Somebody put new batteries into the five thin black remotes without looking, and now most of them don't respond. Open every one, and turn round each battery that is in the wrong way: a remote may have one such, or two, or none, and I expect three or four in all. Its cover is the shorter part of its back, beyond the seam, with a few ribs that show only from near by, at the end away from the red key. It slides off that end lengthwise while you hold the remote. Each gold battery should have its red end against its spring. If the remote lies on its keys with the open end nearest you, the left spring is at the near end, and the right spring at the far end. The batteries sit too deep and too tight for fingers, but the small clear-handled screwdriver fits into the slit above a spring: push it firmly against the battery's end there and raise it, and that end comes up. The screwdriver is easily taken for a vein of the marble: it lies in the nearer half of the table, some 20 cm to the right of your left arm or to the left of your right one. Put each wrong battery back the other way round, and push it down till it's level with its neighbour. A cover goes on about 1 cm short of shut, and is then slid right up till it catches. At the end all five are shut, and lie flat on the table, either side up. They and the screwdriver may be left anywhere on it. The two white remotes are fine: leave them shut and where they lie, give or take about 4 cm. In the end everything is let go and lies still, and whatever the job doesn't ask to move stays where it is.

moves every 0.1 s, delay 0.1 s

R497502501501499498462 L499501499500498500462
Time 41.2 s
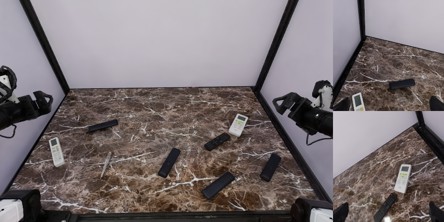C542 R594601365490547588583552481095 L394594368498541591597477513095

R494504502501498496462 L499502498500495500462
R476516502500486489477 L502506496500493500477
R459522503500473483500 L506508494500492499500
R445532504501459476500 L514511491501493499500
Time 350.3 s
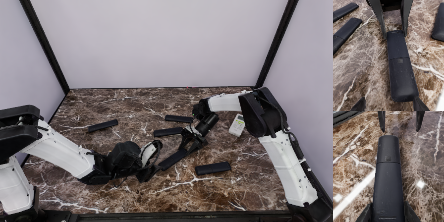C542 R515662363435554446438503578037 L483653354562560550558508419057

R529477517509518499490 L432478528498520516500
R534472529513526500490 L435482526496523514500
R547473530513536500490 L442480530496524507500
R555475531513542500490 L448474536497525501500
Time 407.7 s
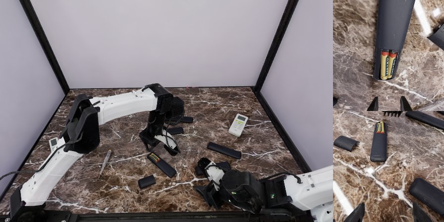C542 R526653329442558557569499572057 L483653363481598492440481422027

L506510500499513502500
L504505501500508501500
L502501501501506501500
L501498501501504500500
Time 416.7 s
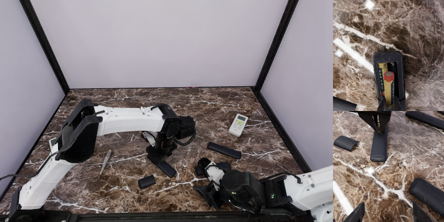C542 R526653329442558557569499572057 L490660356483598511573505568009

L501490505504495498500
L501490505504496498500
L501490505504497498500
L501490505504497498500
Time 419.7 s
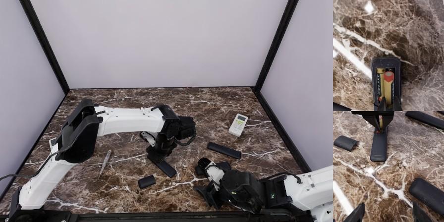C542 R526653329442558557569499572057 L490661358482597515570502572009

L502498500
hold
hold
hold
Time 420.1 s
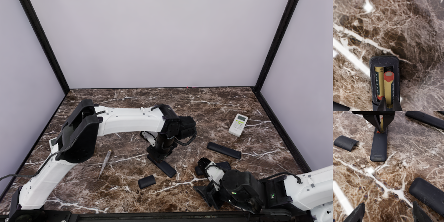C542 R526653329442558557569499572057 L490660358483597515570502571009

L500500500500500500514
L500500500500500500505
hold
L500500500500500500495
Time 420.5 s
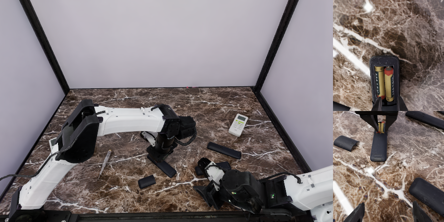C542 R526653329442558557569499572057 L490660358483597515570502571015

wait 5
L500496500501500499500
L500492500
L499488501500499497500
L498485501500499496500
L494485505497499493500
L491485507494500491500
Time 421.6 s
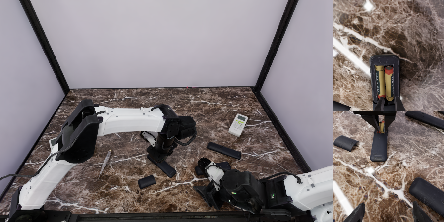C542 R526653329442558557569499572057 L490660357484598513570502571015

L488486511493499490500
L492487511495499491500
L495489507496500492500
L497491503496501492500
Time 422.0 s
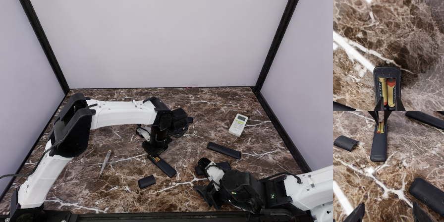C542 R526653329442558557569499572057 L487659361490599507569503572015

L495491503495500492500
L494490505495500491500
L493489508495499491500
L495489506497500492500
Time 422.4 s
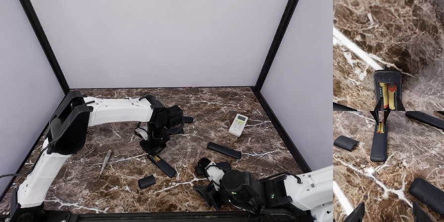C542 R526653329442558557569499572057 L485659362494600501569503572015

L498489502498500494500
L500489499500501496500
L501489499500500496500
L500489500501500497500
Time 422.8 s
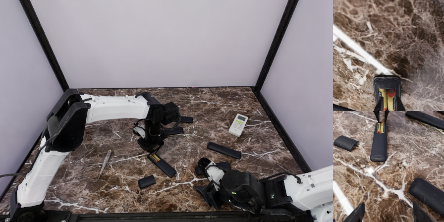C542 R526653329442558557569499572057 L484659363497600499570503572015

L500490500501500497500
L499490501
L499494501
L499498501
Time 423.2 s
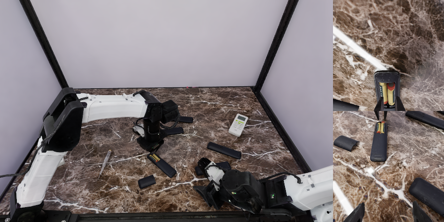C542 R526653329442558557569499572057 L485656363500600500570500572015

L499502500
L498503500
L499503500
L499503500
L500502500
L500502500
L500502500
hold
L500502500
hold
L500502500
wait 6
L500504500500500501492
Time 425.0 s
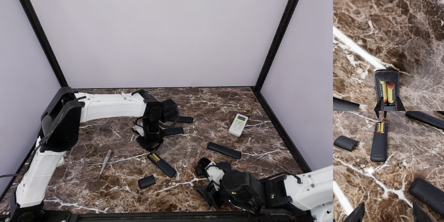C542 R526653329442558557569499572057 L485656363500600500570500572015

L500507500500500501492
L500509501
L501511501
L499513499499500502500
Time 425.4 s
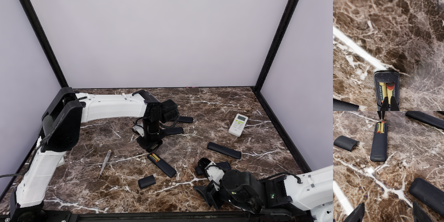C542 R526653329442558557569499572057 L485657363500600500570500572004

L498515498498500503500
L495517496497500504500
L495517496497500504500
L494516495497500504500
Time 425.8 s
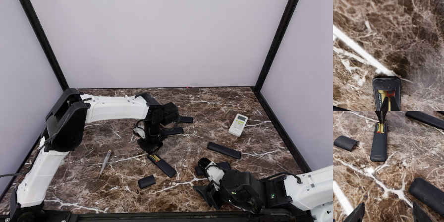C542 R526653329442558557569499572057 L484660363498600498570503572004

L493518495497500504500
L491521494496500505500
L490523493496500506500
L489526492495500507500
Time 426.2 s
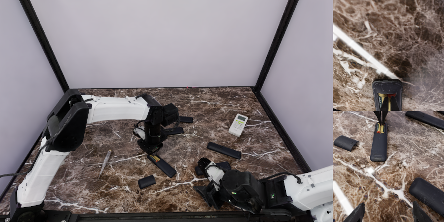C542 R526653329442558557569499572057 L484661363497600498570503572004

L487530491495500508500
L487532490494500508500
L486533490494500508500
L486534489494500509500
L485535489494500509500
L486532490494500508500
L488529491495500507500
L490522493496500506500
L493515495497500504500
L496509497498500502500
L499502499500500500500
L500495500501500499500
L502489501502500498500
L507483496499500494500
L512477491496500490500
L511477492497500491500
L509478494498500492500
L507479498500500494500
L505481500501500495500
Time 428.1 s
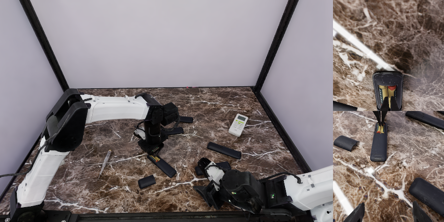C542 R526653329442558557569499572057 L486660361501600494570504572004

L505482500502500495500
L505482501502500495500
L504483501502500496500
L502489500
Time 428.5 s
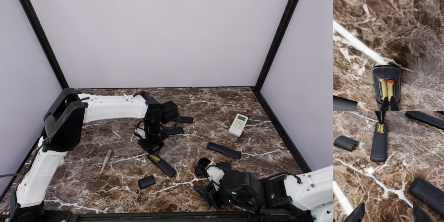C542 R526653329442558557569499572057 L487656361505600495570500572004

L500497500
L500502500
L500502500
L500502500
L500502500
L500502500
L500502500
L500502500
L500502500
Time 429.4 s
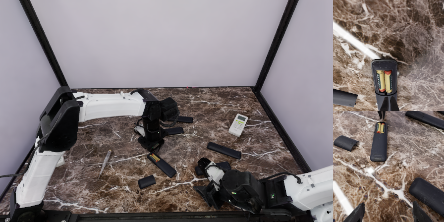C542 R526653329442558557569499572057 L488655361506600496570499572004

L500503500
L499503499
L499504499
L499504499
L499504499
L499504499
L499504499
L499503499
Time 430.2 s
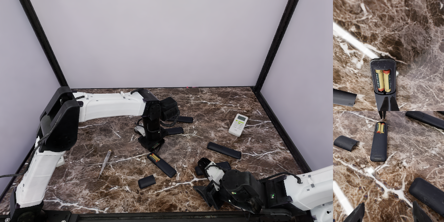C542 R526653329442558557569499572057 L488655361506600496570499572004

L499502499
hold
hold
R500499500500500500508 L505493503504507496540
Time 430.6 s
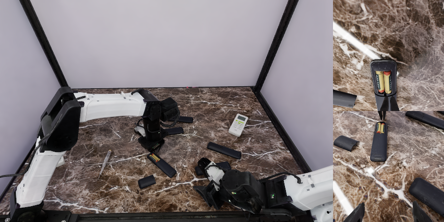C542 R526653329442558557569499572057 L488655361506600495570499572004

R500499500500500500508 L510486506507514492540
R500499500500500500505 L514481507514526486540
L517476507520535480522
L515471503527544476515
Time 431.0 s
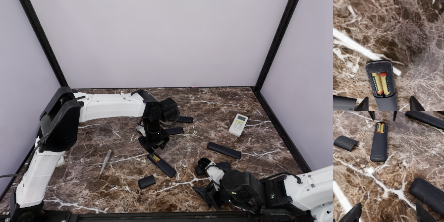C542 R526653329442558557569499572064 L488656361510600498580494559060

L517465503533550473500
L518466500539554473500
L520468498542555473500
R493497502500499501500 L521471497546554475500
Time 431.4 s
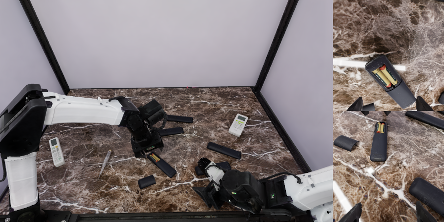C542 R526653329442558557569499572064 L485652357531594512594468513064

R485494504501498503500 L522470498549552475500
R472496512501498503500 L522467496553550475500
R459496520501498503500 L523463495557549474500
R448496527502499504500 L521461492559545475500
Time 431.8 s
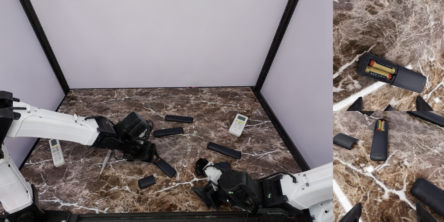C542 R523655331444560556569498572064 L483653351553581524581460457064

R442496530502498505500 L520460491560541475500
R444501530502498506500 L517461489557535476500
R448506531502499505500 L514462487555529476500
R460509525502499504500 L510471484545522479500
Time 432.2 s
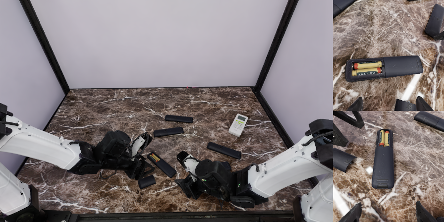C542 R508659340444561557570498571064 L482655345572562532554480418064

R469510520502499504500 L506481481535517482500
R479507514502499503500 L505489483525510485500
R484505511502499503500 L505491486518506486500
R487499508502498503500 L507492491513503488500
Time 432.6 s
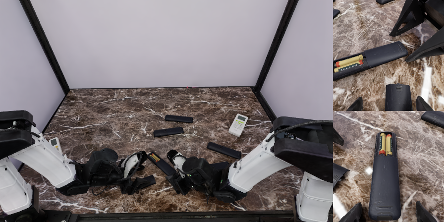C542 R502664344444560557571498571064 L480661336579552531539496408064

R491499506501498502500 L506496495509502490500
R493499504 L504497499507501492500
R494499504 L501501500504500495500
R493498504 L498500498503500497500
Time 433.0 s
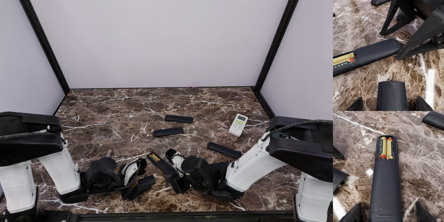C542 R501664344444560557570498571064 L482663336582546533538499407064

R494499504 L496500497
R494499503 L495500497
R496499502 L495500496
R498499501 L495500496
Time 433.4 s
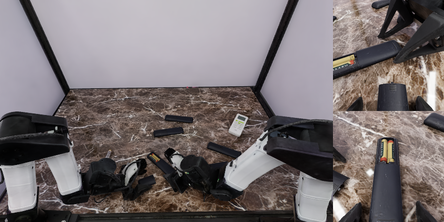C542 R500664345443559557569498572064 L482663336583545534538500407064

L495500496
L497500497
L498500499
hold
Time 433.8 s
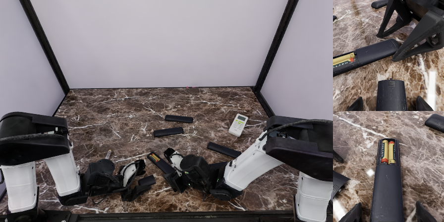C542 R500663345442559556569498572064 L481663335583545534538500407064

hold
hold
hold
hold
L500499500
L500498500500501500500
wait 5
L500498499
L501498499
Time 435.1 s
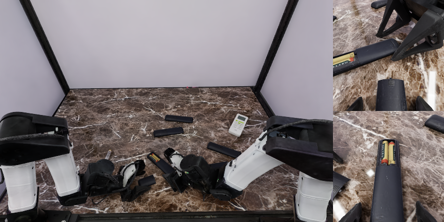C542 R500663345442559557569499572064 L480663335583545533537500407064

L501498499
hold
L501498501
L501498501
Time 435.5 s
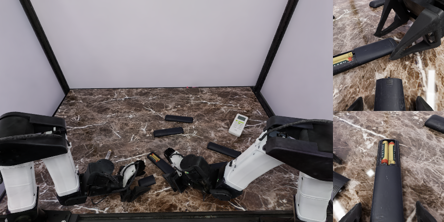C542 R500663345442559557569499572064 L480663334583546532536500407064

L501498501
L501498501
L501498501
L501498501
L501498501
L501498501
L501498501
L501498501
L501498501
L501499501
L501499501
L501498501
L501498501
L501499501
R500500499500500500460 L501499501500500500467
R500500499500499500460 L501498501500500499467
R500500499500499500460 L501499501500500500479
R499500499500499500463 L501499501500500500495
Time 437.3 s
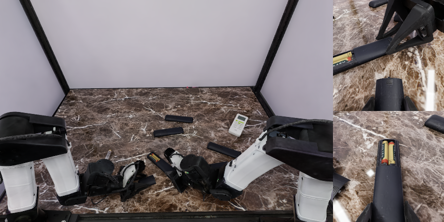C542 R500663345442559557569499572037 L480663334583546532536500407036

R503500497499498497463 L501499501500500499495
R507499495498497494463 L501499501500500499495
R513495494497491486490 L501499501500500499505
R519491493496485478490 L501499501
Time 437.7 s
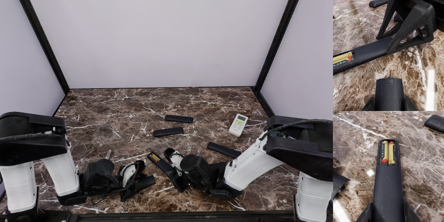C542 R501663345443560556568497573037 L480663334583546532536500407036

R522484494496477472490
R521479494495471469490
R519475493494464468490
R519473492492459469490 L501499500
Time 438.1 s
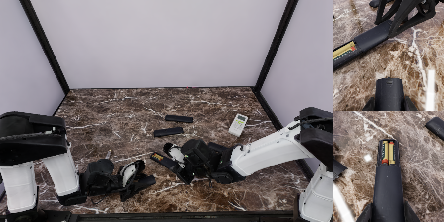C542 R505655348449574544551485585037 L480663334583546532536500407036

R519473488489453471490
R521474484486449474490
R519477483483445480490 L498502499499499503500
R518485483479442485490 L495506497498499506500
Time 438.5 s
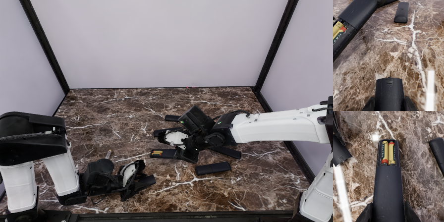C542 R506642354454586522512482598038 L481662334583545532536500407036

R517500487477444493490 L496497497498499505500
R514505490475446501490 L498487498499499503500
R512510489475451511490 L496485502499496504500
R508511487476455519490 L493489505498493506500
